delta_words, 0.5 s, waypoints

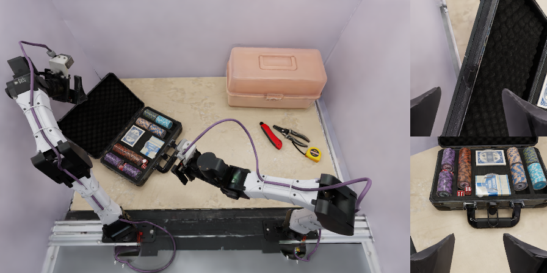R -105 739 289, -81 33 48, 51 0 86, 61. L -511 677 552, 13 69 71, 97 6 -24, 76. Camera 925, -1 88 47, 100 1 0

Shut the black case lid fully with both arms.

R tipaway 0 close 40 L left 2 down 8 away 3 tipaway 0 open 1
